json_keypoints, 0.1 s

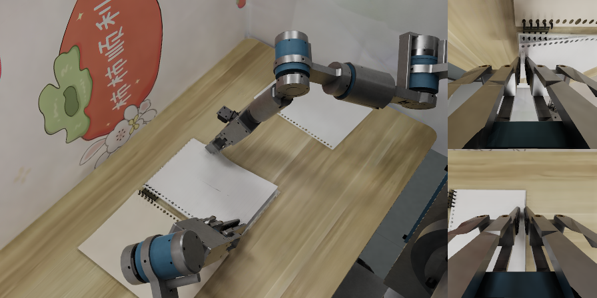R 556 -73 37, 51 2 -86, 3 -100 0, 8. L 378 66 44, 1 -70 -72, 100 2 0, 8. Camera 93 473 953, 38 -48 -79, -79 -62 0
{"right": {"points": [495.2, -74.7, 140.6, 555.7, -58.9, 37.2, 556.4, -86.9, 37.1]}, "left": {"points": [376.5, 149.9, 129.9, 392.2, 66.4, 44.0, 364.0, 65.9, 44.0]}}

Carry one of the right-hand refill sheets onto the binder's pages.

{"right": {"points": [495.0, -74.5, 140.5, 555.8, -62.9, 37.2, 556.3, -82.9, 37.1]}, "left": {"points": [376.5, 149.9, 129.9, 388.1, 66.3, 44.0, 368.1, 66.0, 44.0]}}
